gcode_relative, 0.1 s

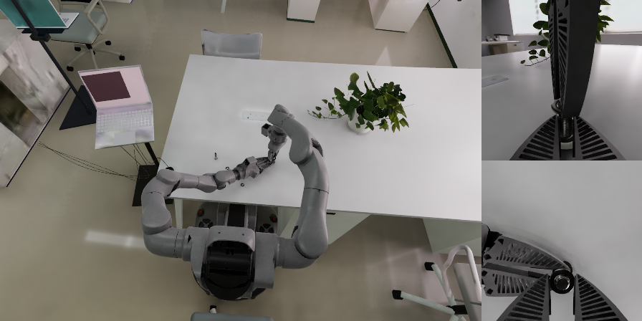R 604 -171 72, 1 0 -100, 78 -62 1, 33. L 599 -167 33, 57 -78 -26, -81 -59 0, 18. Camera -170 -23 1293, 51 2 -86, 8 -100 3

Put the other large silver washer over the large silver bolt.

T1 G91 G1 X-0.1 Y-0.4 Z-3.4 A0.0 B0.0 C0.0 S28.4
T2 G91 G1 X0.0 Y0.0 Z0.0 A0.0 B0.0 C0.0 S0.0
